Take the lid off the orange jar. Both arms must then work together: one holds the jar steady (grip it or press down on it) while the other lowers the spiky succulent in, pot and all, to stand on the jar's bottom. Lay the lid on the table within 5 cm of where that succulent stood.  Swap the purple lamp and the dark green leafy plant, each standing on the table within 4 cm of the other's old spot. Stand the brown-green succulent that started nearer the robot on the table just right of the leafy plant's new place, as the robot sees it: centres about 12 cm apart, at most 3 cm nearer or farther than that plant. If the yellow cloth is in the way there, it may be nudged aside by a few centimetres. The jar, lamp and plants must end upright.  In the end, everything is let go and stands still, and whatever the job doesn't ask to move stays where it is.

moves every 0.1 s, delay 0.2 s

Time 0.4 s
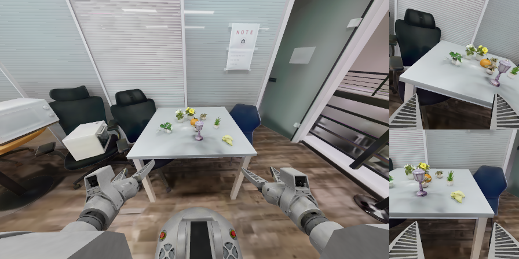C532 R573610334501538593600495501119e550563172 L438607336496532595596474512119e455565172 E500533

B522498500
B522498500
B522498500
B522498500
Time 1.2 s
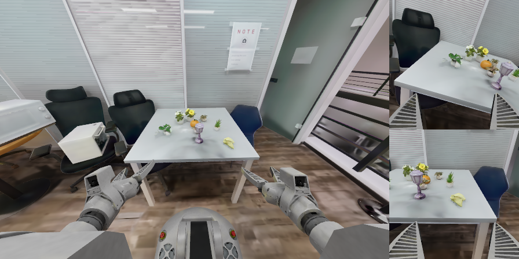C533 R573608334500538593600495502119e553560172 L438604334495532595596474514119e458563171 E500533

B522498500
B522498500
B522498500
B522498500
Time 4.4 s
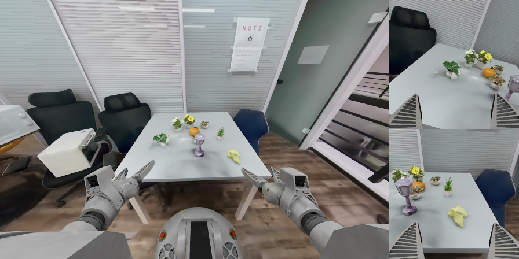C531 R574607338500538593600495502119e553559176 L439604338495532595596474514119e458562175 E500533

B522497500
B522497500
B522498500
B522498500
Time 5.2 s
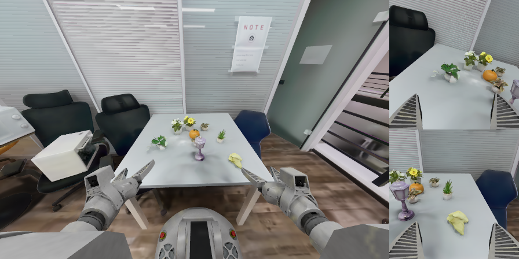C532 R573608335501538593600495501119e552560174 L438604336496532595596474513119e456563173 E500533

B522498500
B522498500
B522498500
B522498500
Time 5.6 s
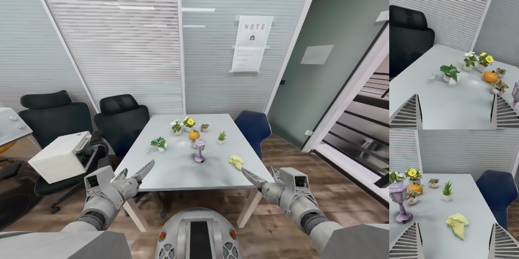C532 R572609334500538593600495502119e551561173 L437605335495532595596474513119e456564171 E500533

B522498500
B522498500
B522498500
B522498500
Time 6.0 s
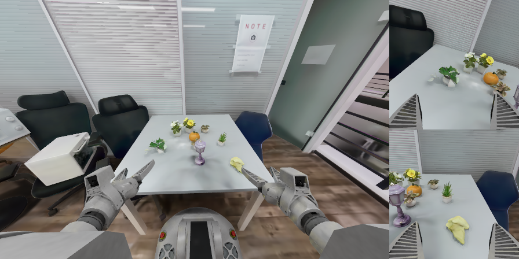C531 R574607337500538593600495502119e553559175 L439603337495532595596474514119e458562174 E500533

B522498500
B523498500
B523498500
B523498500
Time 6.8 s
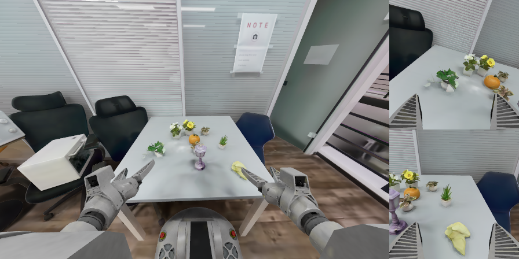C532 R572608336501538593600495501119e550561174 L437605337496532595596474513119e455563173 E500533

B522498500
B522498500
B522498500
B522498500
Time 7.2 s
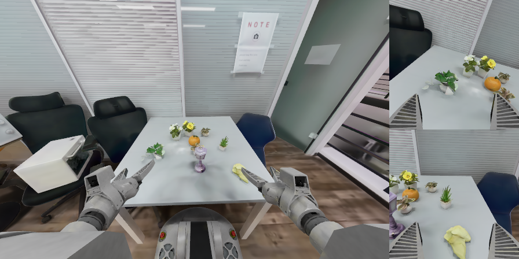C532 R573609336500538593600495502119e552561175 L438605336495532595596474514119e457564173 E500533

B522498500
B522498500
B522498500
B522497500
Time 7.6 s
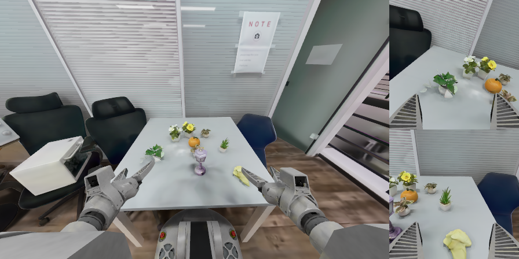C532 R570607335501538593600495501119e548560173 L435604335496532595596474513119e453562172 E500533

B522497500
B522498500
B522498500
B522498500
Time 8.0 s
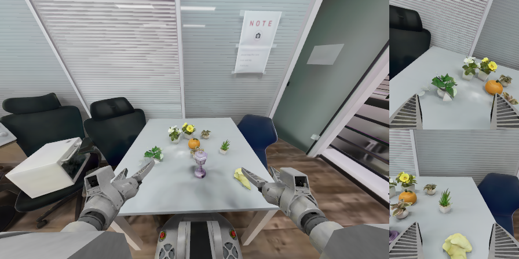C532 R574608334500538593600495502119e553561173 L439605335495532595596474513119e458563171 E500533

B522498500
B522498500
B522498500
B522498500
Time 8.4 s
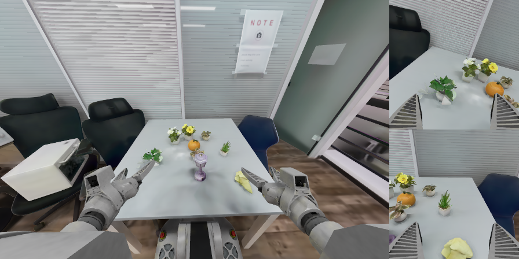C532 R571608333503538593600495498119e545560172 L436604338498532595596474510119e450563174 E500533

B522498500
B522498500
B522498500
B522498500
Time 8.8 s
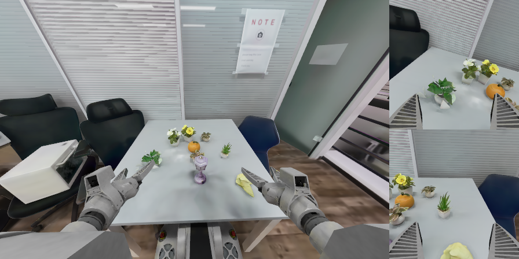C532 R572610335501538593600495501119e550563174 L437607336496532595596474513119e455565173 E500533

B522498500
B522498500
B522498500
B522498500
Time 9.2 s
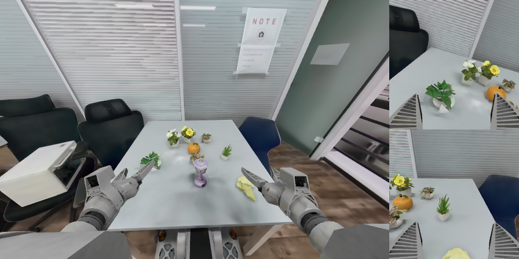C532 R575608336500538593600495502119e554561174 L440605337496532595596474513119e459563173 E500533

B518498500
B513498500
B508498500
hold
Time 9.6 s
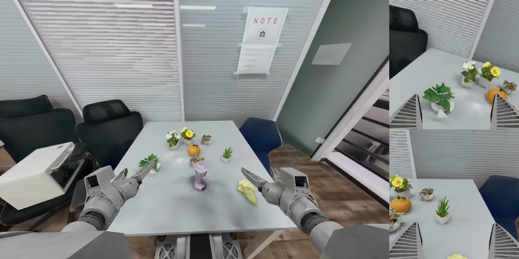C533 R573611333501538593600495501119e551564172 L438608334496532595596474513119e456566171 E500533

hold
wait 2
R488506499500496500495 L498510505500500502500
R476512498500492500495 L496521510499500503500
R469516497499490500488 L495526514499500504500e472520511
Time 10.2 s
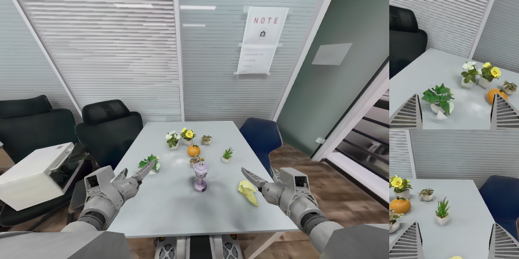C533 R572611333500538593600495502118e552564171 L438609334496532595596474513119e455567171 E500533

R467517496499490500491 L495528516499500504500e467520513
R466516496500490500500 L498527516500501505500
R466516497500490500491 L498527516500499505500
R466516497500489500493 L496529516499498505500
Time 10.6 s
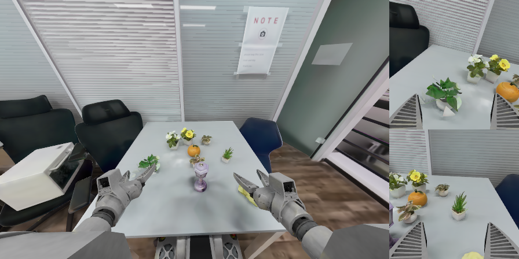C533 R560618332488538592599495515104e557564171 L435620339494534594597480514119e447574175 E500533

R467515497500489501500 L496529516498498505500e487519518
R466516498500489500490 L498529513499497506500e489516516
R466516498500489500493 L501530510501497507500
R467515498500490500495 L501531509501496506500
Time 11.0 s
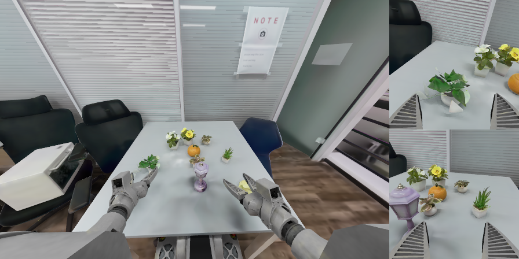C533 R547625331474539588595496530093e562567172 L434632345488536593598488517119e444582182 E500533

R467515498500490500489 L502531507503496506500
R468514498500490500493 L503529505505497506500
R472512499500491500500 L503527502505497505500
R479509500500493500500 L502519502504498504500e496509512
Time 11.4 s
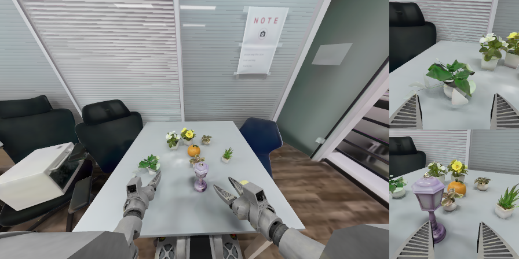C533 R533631330462540583590496543077e567571175 L434645348480532593597496522119e444587187 E500533

R484508502500496500492 L501512505503499502500e493509512
R486508504500497500493 L499508508502500502500
R489507505 L500506508
R491506504500498500500 L500504506502499501500
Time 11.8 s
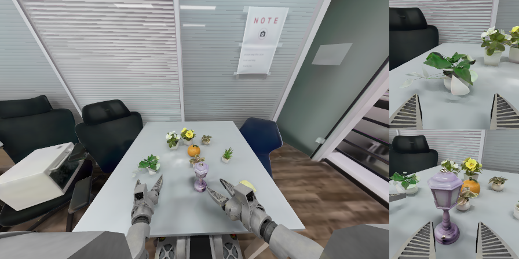C533 R525635330455539580586496551072e569576178 L434653349477526594597500524119e444591192 E500533

R493505503 L499503505
R493504502500498500500 L500503504
R494504502 L500502503
R495504501 L500502503
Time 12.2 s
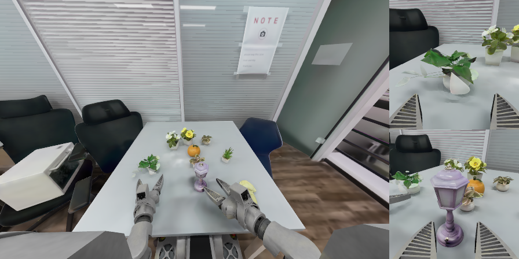C533 R522637332453539579585496553070e569579181 L434655351476525594597501525119e444593195 E500533

R495504501499499500500 L499502503501500501500
R495504502 L499502503
R495502501 L499501502
R498502500
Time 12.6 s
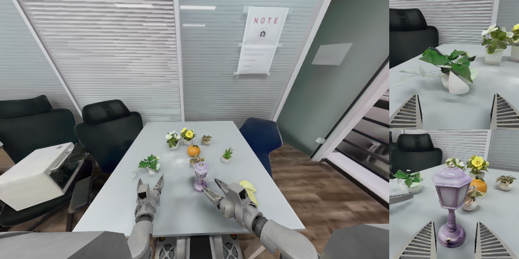C533 R520638332452540578584497554070e569580182 L434656352476524594597501525119e444594196 E500533

hold
hold
hold
hold
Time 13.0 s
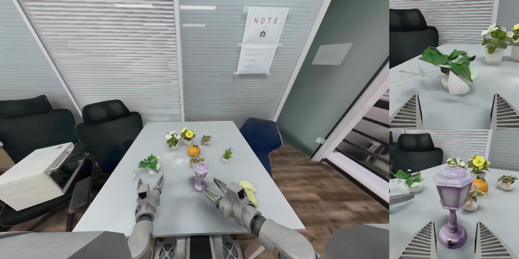C533 R519639333452540578584497554070e569582183 L434656353476524594597501525119e444595197 E500533

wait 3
R493504507500499500494 L497504511500500500493
R487508515500499500494 L494508522500500500493
R485510522501500499488 L494506531500500500489
R485511525501501499492 L494504536500500500493
R491507519 L496502527
R493506518500500500494 L497500524
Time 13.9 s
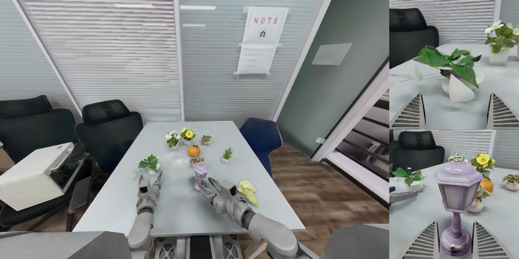C533 R514643338451540577584496555056e567587188 L431658362475523594597502525106e443598204 E500533

R490508519500500500494 L496501525
R491506517501500500494 L497501523500500499495
R494505514 L498501519500500499495
R497502508500501500486 L499501510500500499486
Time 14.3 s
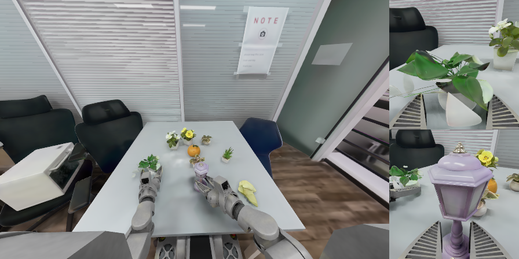C533 R509646345451540577583496555048e565592195 L429658372474523594597503526104e442602212 E500533

R500498504500501501486 L501501503500501499486
R501499501500500501486 L502502500500501499486
R501499501500500500486 L501501500500500499486
R502499501500500500486 L502501500500500499486
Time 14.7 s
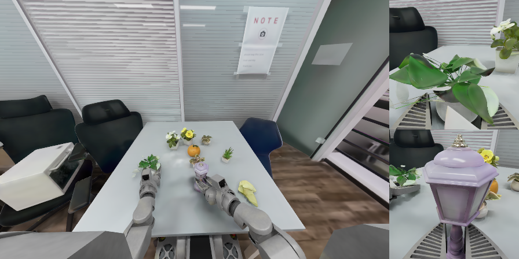C533 R508647347451540578584496555029e564594198 L428658375475523594597502526084e441603216 E500533

R502499501500500500486 L502501500500500499486
R502499501501500500493 L501500500500500499486
R501499501501500500493 L501500500500500499493
R500500500500500500493 L501501500500500500493
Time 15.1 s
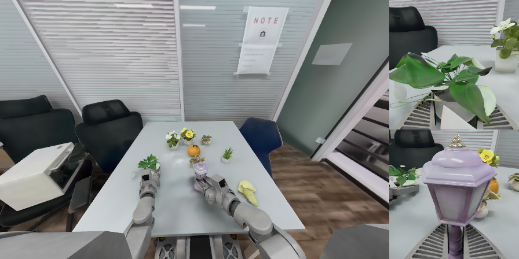C533 R508647347451540577584496555024e564594198 L428659375475523594597502526071e441603216 E500533

R500492500 L501493500500500500493
R500483500 L500486500
R500475500 L500479499
R500474499 L500477498
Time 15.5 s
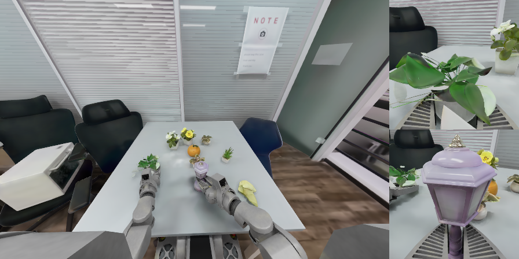C533 R508645348451540578584496555024e564594198 L428657376475523594597501526071e441603215 E500533

R500484499 L500486499
R499496498 L500496499
R499501498
R499501498
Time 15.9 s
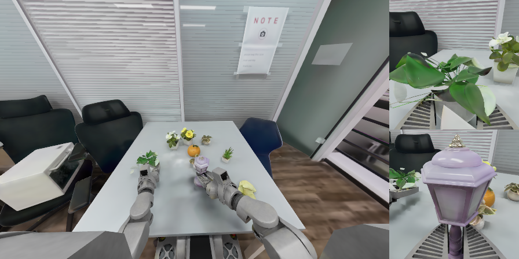C533 R508637348451540578584496554024e564594197 L428650376475523594597501525071e442602213 E500533

R499501498
R499501498
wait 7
L503500494500502500490
L506500488500504500490
L510500481500506500490
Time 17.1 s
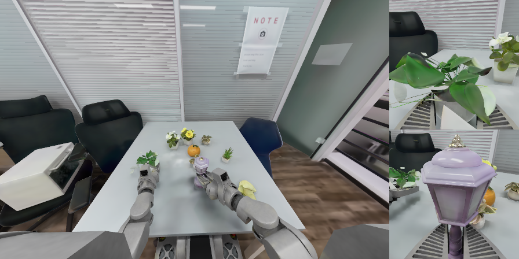C533 R508637348451540578584496555024e564594197 L428650375475523594597501525071e441602212 E500533

L512499476500507500490
L514500472500508500490
L515500470500509500490
L515500469500509500490
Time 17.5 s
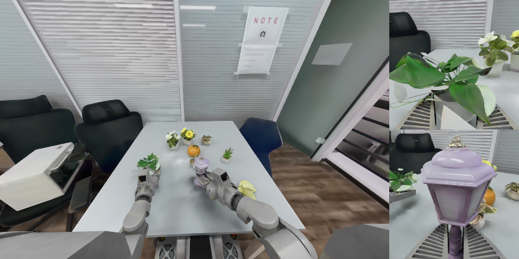C533 R508637348451540578584496555024e564594197 L433650367483523596599502517071e439598205 E500533

L515500469500508499490
R487500504500497500490 L516500469500507499490
R473500508500494500490 L516500469500507500490
R469500513500493500490 L515500473500507500490
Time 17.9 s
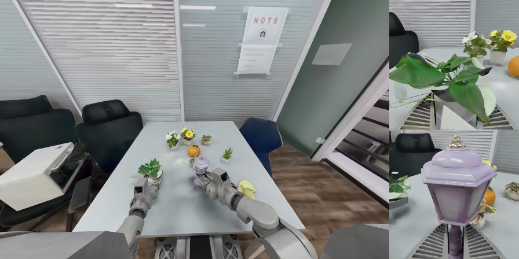C533 R507637348450540577583496555024e564594198 L440650356495523597600502505071e434591195 E500533

R469499515500493500490 L513499477500505500490
R469499515501493499490 L511498480500504499490
R468498516501492499490 L512499480500505499490
R468499516500492500490 L512499480500505500490
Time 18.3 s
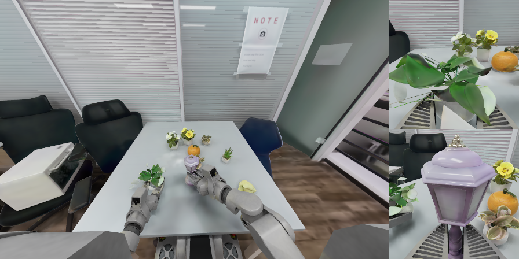C533 R493637351442540571577497564024e563600207 L446650346503523597600502497071e432585188 E500533

R468498516500493500490 L511499480500505500490
R482498511501496500490 L507499488500503500490
R482498512501496500490 L507499488500503500490
R472499512500494500490 L509497484500504500490
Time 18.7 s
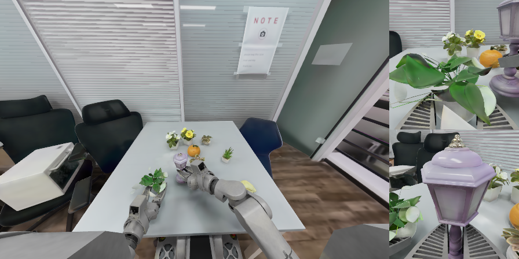C533 R480637355435540565569497572024e561604220 L450650338509523597600502491071e430580184 E500533

R466497515500492500490 L511498480500505500490
R467497516501492500490 L511499479501505500490
R467497516501493500490 L511500479500505500490
R466496515500493500490 L511501479500505500490
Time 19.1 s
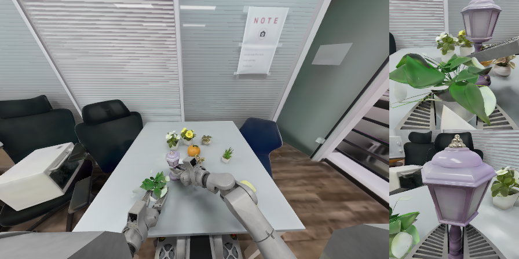C533 R468638359429540558562496578024e559607230 L454649332514523596599502485071e429577181 E500533

R480495511500496501490 L507499487
R480495512500495501490 L506500489
R470497512500493500490 L507500487500503500490
R465495515501492500490 L507500485500504500490
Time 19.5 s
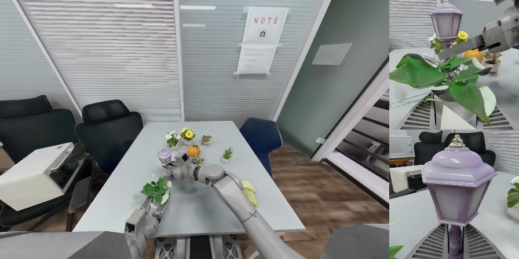C533 R457638363424540552555496583024e555607241 L458649326519523596598502481071e427573179 E500533

R465494515501492501490 L504500491
R465494515501493501490 L501500496e503498497
R464494515500492501490
R465497514500492501490
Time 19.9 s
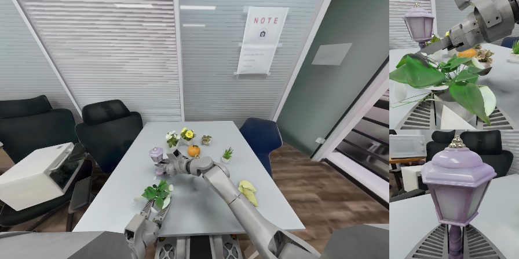C533 R443638367419541543545496589023e550606254 L460649322522523595597502477071e426571177 E500533

R471499514501494501490
R475500511501495501490
R483499508500496500490
R491502505
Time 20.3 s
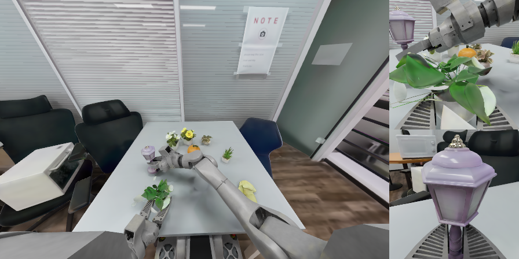C533 R430639371415540534536496593023e544602265 L460649321522523595597502477071e427571177 E500533

R496506503
R498508501
R498506502
R498505502
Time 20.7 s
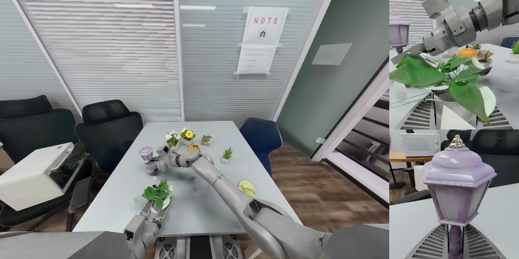C533 R427642372414541532533496594023e542600269 L460649321522523595597502477071e427571177 E500533

R498503502
R499502502
R499502502
R498503502
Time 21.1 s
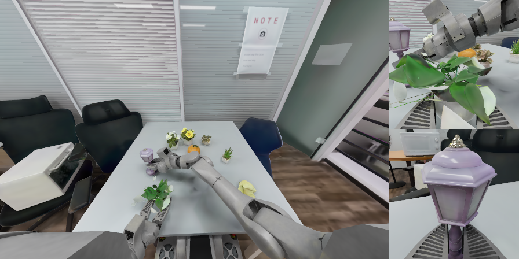C533 R427645372414541532533496594023e542600269 L460649321522523595597502477071e427571177 E500533

R498501502
R498498502
R499497502
R499497502
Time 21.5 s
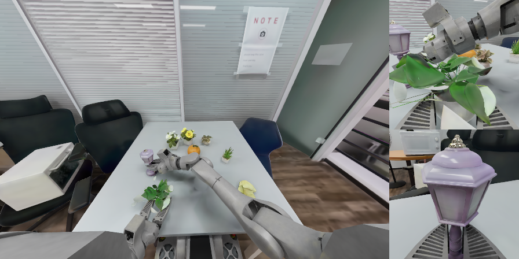C533 R427647372414541532533496594023e541600270 L460649321522523595597502477071e427571177 E500533

R499497502
R499498502
hold
hold
hold
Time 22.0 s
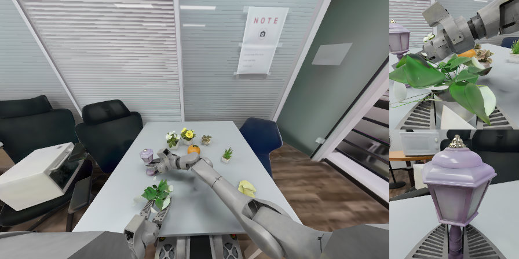C533 R427647373414540532533496594023e541600270 L460649321522523595597502477071e427571177 E500533

R500500500500500500532
R500500500500500500532
R500500500500500500521
hold
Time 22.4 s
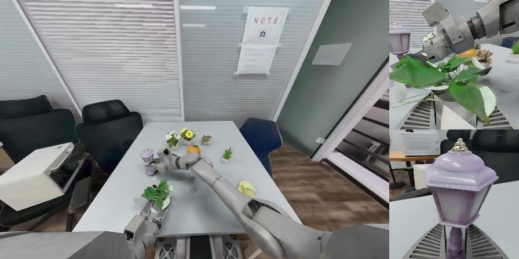C533 R426646373414540532533496594043e541599270 L460649321522523595597502477071e427571177 E500533

hold
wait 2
R513495495
R525489491
R534492489499502500500
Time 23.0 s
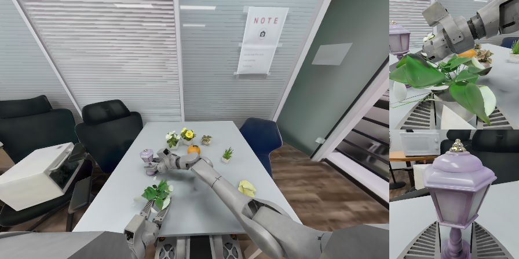C533 R427645372414540532533496594054e542600269 L460649321522523595597502477071e427571177 E500533

R536494487499504500500
R536495485499504500500
R522499490
R523503491499505499511
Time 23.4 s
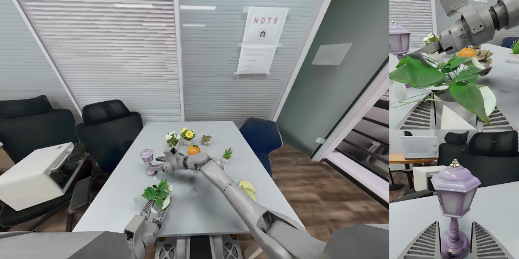C533 R439640369415539535536496593054e550604262 L460649321522523595597502477071e427571177 E500533

R532502489500509500511
R538504486500511500506
R525506489499507500500
R526507490499507500509
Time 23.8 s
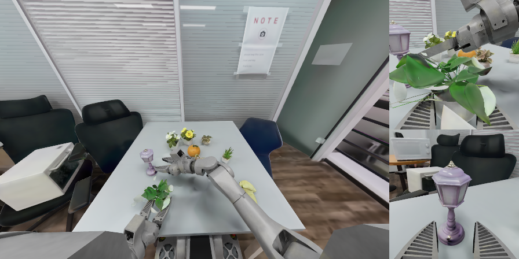C533 R449638365418538542544496590064e555607251 L460649321522523595597502477071e427571177 E500533

R535504491500510500509
R538506487499511500505
R525506490499507499500
R526507491499507499508
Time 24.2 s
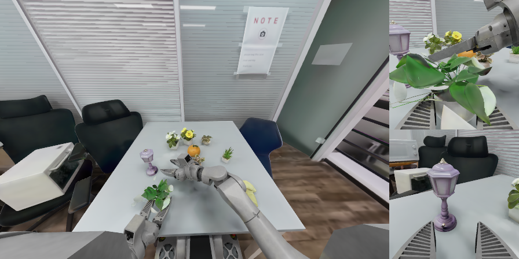C533 R461638362423537552555496584072e558607238 L460649321522523595597502477071e427571177 E500533

R535505492500510500508
R538505489501511500500
R524505491500507500500
R525506492500506500507
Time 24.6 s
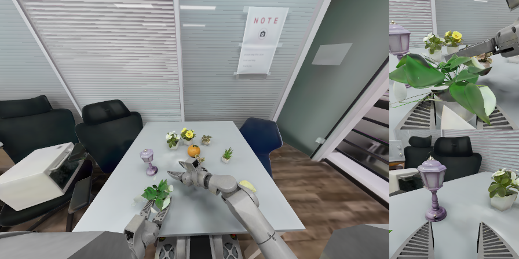C533 R473638359430536561565496576079e560606226 L460649321522523595597502477071e427571177 E500533

R535504494501509500507
R538505490500510500500
R524504491500506500500
R524505494500507501509
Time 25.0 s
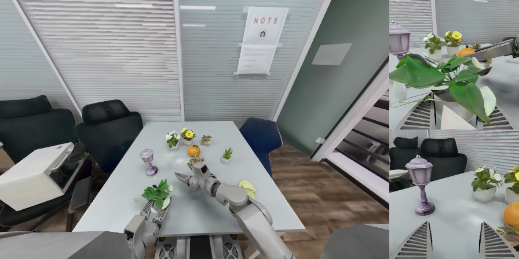C533 R485639357437535570573496568085e562603215 L460649321522523595597502477071e427571177 E500533

R534506497500509501509
R537508495500510501505
R523505496500507500500
R522509502500506500512
